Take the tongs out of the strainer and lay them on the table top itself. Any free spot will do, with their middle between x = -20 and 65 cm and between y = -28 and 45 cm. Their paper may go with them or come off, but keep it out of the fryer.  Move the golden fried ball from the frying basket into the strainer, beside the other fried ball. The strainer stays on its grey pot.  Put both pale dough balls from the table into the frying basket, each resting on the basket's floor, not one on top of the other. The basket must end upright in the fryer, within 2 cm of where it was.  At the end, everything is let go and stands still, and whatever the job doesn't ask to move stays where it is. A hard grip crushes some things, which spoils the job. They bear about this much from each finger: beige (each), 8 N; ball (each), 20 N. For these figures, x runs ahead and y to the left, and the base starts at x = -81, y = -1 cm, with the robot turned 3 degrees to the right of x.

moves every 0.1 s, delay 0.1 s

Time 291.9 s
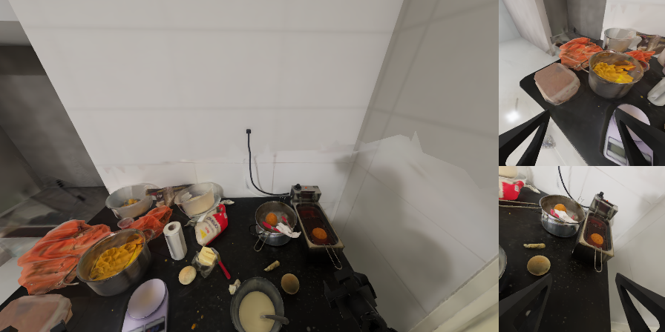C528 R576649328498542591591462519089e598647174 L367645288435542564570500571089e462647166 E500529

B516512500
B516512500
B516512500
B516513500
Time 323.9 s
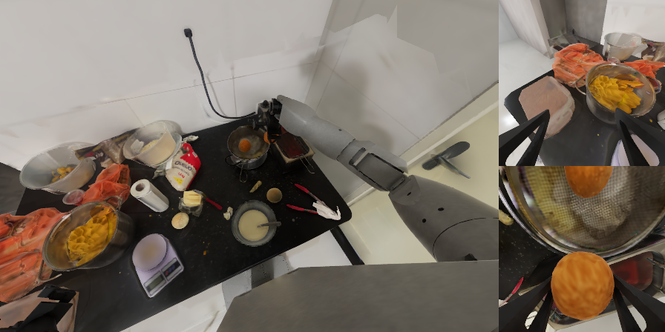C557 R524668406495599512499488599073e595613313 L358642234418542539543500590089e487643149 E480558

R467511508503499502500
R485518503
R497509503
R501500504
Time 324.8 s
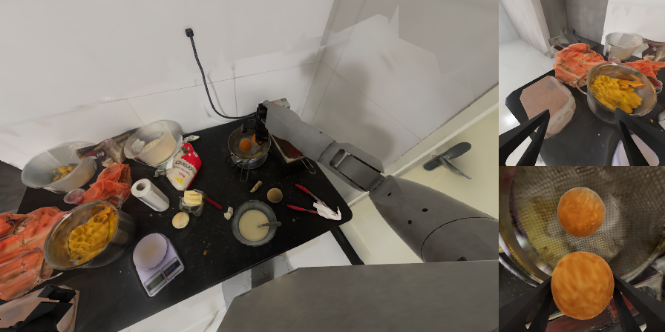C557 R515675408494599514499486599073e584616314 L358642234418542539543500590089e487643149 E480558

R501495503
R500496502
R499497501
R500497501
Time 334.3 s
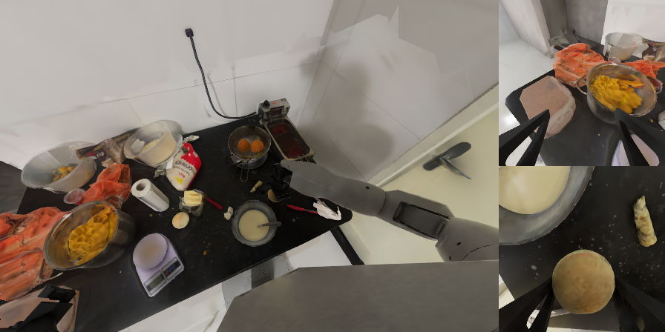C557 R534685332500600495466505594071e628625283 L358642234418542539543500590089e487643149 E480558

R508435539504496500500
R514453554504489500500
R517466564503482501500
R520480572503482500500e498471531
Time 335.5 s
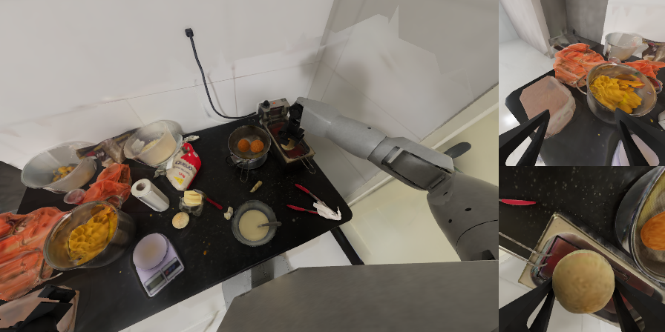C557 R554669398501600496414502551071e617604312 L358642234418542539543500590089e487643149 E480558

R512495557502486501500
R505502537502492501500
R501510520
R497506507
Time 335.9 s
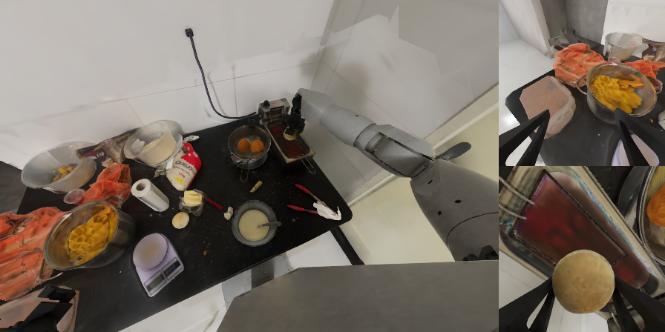C557 R559671415499600499409500541071e607601318 L358642234418542539543500590089e487643149 E480558

R497500503
R500495503
R501492505
R502491505
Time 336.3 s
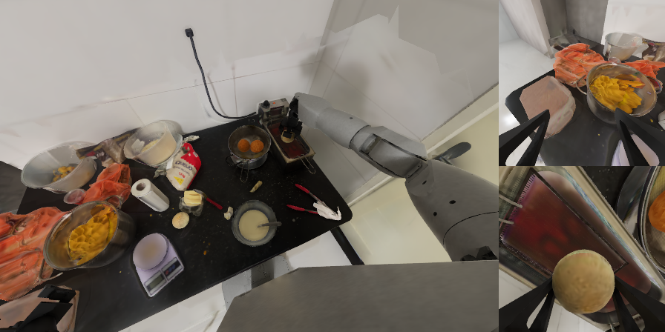C557 R557675413499600498408500540071e605602319 L358642234418542539543500590089e487643149 E480558

R501491505
R501493503
R500495502
R500496502
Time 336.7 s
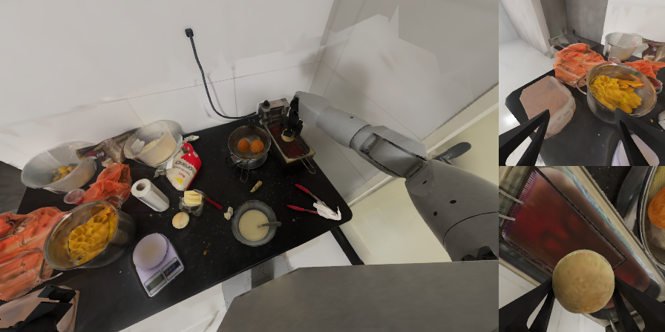C557 R557674414500600499408500540071e605602319 L358642234418542539543500590089e487643149 E480558

R500497501
R500498501
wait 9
R501510500
R501521500
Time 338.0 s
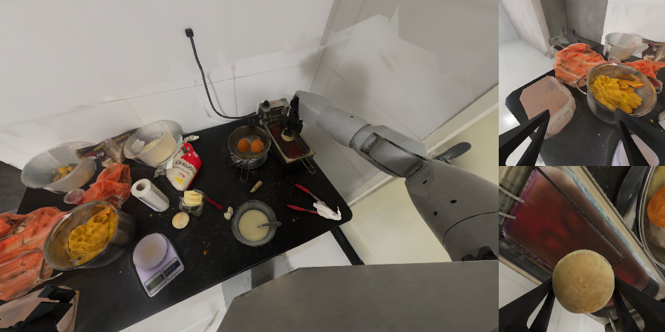C557 R558674415500600499408500540071e604602319 L358642234418542539543500590089e487643149 E480558

R501530498
R498534495
R496529495
R497524495
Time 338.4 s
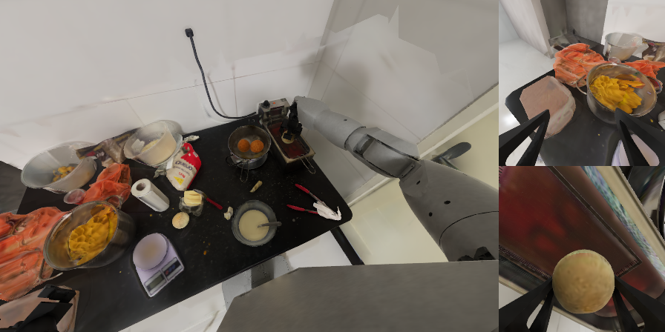C557 R559684416500600500408500540071e600604319 L358642234418542539543500590089e487643149 E480558

R499521496
R500521496
R500511498
R499505497e499497502
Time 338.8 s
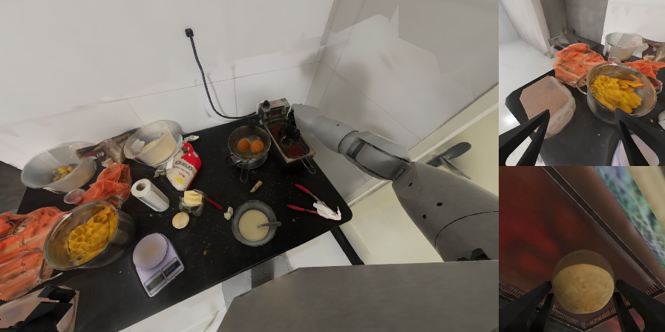C557 R559691415500600499409500540071e597606319 L358642234418542539543500590089e487643149 E480558

R499502498
hold
hold
R500500498
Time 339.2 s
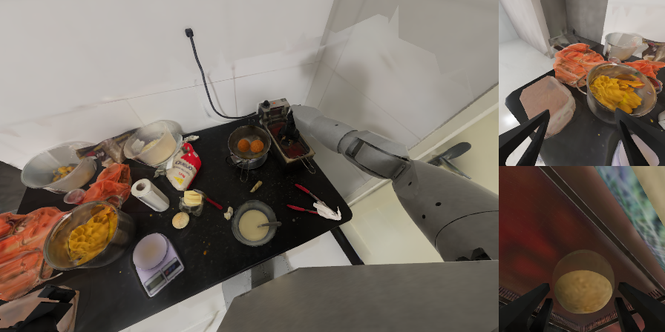C557 R558691415500600499408500540071e597605319 L358642234418542539543500590089e487643149 E480558

R501500498
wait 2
R499500499500500500514
R499499499500500500511
R500490499500500500505
R500482500
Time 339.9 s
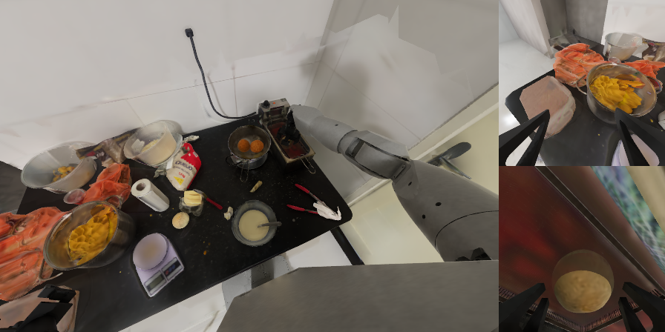C557 R557691415500600499408500539081e598605319 L358642234418542539543500590089e487643149 E480558

R502470501
R504463502
R501448501
R499436500501500501500
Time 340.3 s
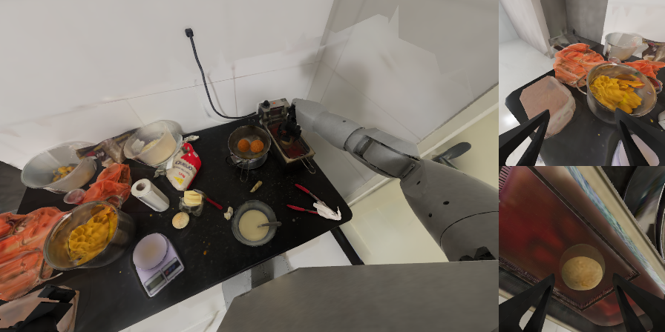C557 R557678413500600498408501540081e604602319 L358642234418542539543500590089e487643149 E480558

R486437492503499503500
R477445485503499503500e525481500
R463466470502499502500e517490498
R453480462502499501500
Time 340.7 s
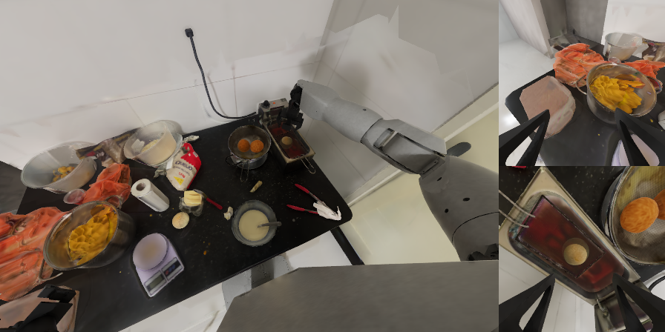C557 R548655408496600502409495540081e612597319 L358642234418542539543500590089e487643149 E480558

R445493456501498502500
R445503453500498502500
R445505452500498502500
R444504452
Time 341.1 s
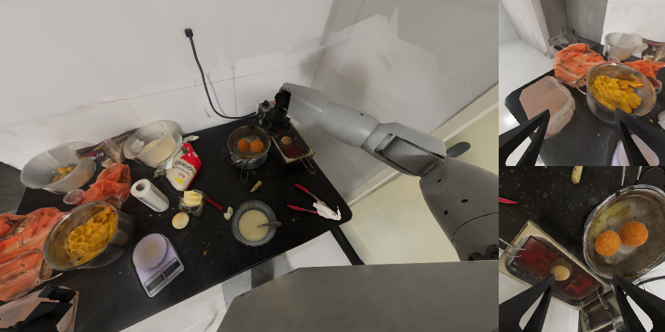C557 R526653391492600503408492539081e611599318 L358642234418542539543500590089e487643149 E480558

R443501454501498502500e484506502
R442500455501498503500e481505503
R444498456502498502500
R443496457502499502500
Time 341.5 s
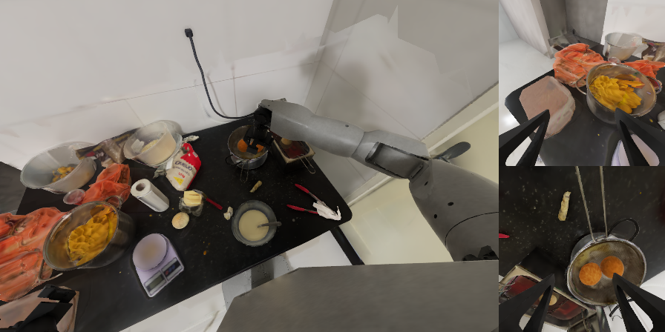C557 R505656373491600504408490538081e604604318 L358642234418542539543500590089e487643149 E480558

R441496456501498503500
R441499454501498503500
R442499454e464504504
R442499453501498502500e462502505
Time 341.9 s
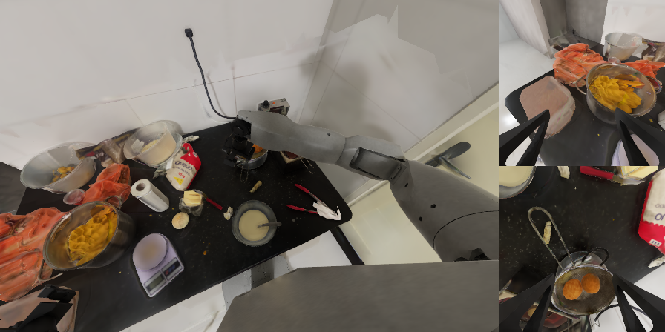C557 R483655356488599506408486538081e591608318 L358642234418542539543500590089e487643149 E480558

R441497455501498503500
R439491458502499504500
R440492458502499503500
R441496454501498503500
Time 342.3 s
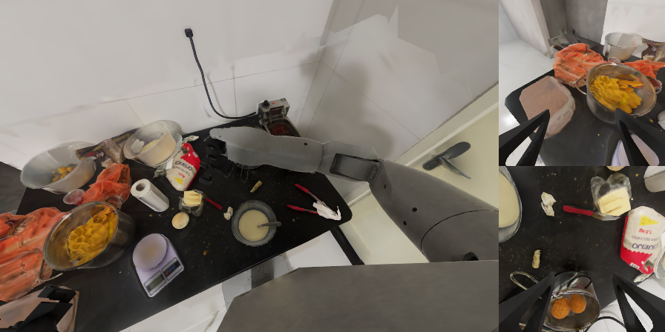C557 R460655339484598508409483537081e575610318 L358642234418542539543500590089e487643149 E480558

R441498453501498503500e450498497
R442498454e449496496
R442495458502498502500
R439492458502499504500
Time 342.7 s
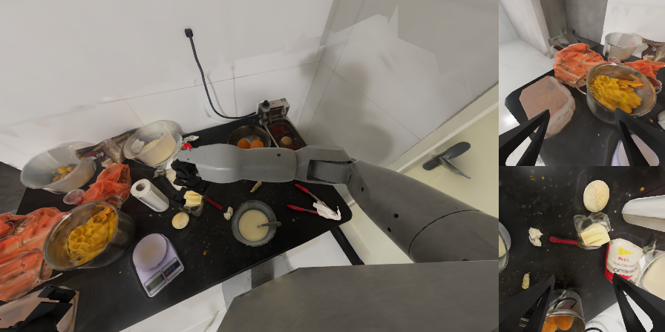C557 R439656320482598508408481535081e556612315 L358642234418542539543500590089e487643150 E480558

R445506459501499502500
R452520460500498501500
R468538472498499496500e461504478
R481554480495500490500e464505476
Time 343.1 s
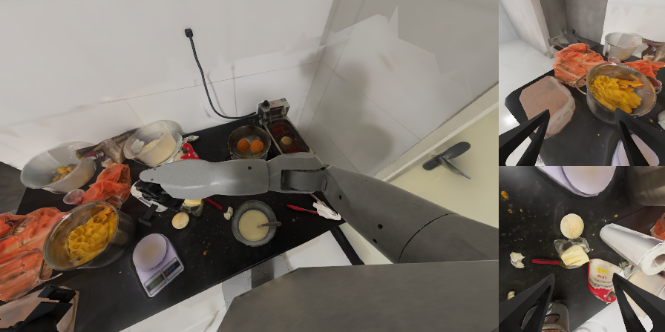C557 R419661307480598509408478533081e538613308 L358642234418542539543500590089e487643149 E480558

R493558492495500489500
R497554497496500491500
R500540497497500494500
R501530499498501495500
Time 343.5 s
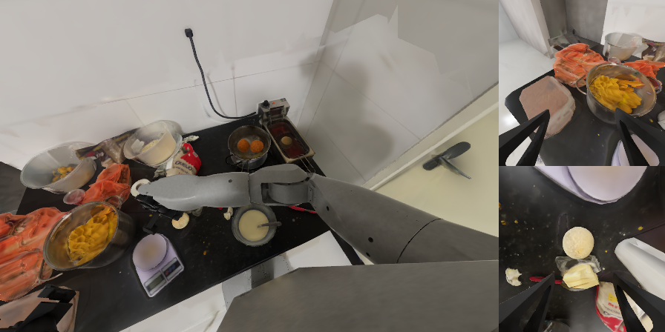C557 R418684307494600504407493535081e529616301 L358642234418542539543500590089e487643149 E480558

R499513496
R497503496
R498499498
hold
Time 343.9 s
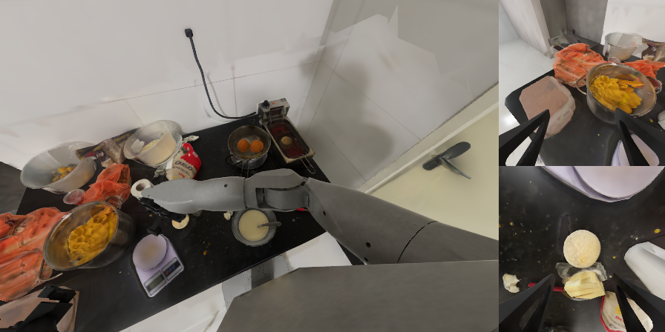C557 R418687306496600502407496535081e527617298 L358642234418542539543500590089e487643149 E480558

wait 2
R499508496499499498509
R497518492498499497509
R497527491498500497506
R498534490
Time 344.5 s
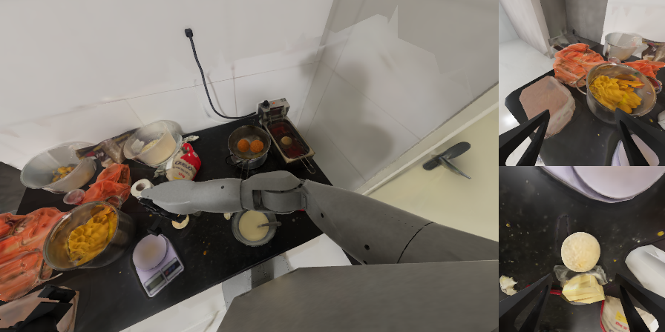C557 R417693305499600501406498535088e524618295 L358642234418542539543500590089e487643149 E480558

R500529493
R501521496
R501516499
R500515500
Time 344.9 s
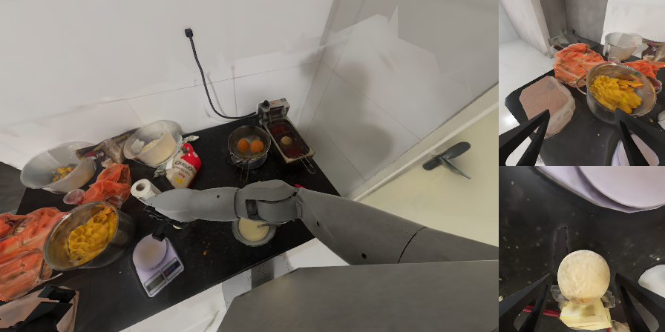C557 R417704303500600500406500535088e521620290 L358642234418542539543500590089e487643149 E480558

R500508500
R501503499
hold
hold
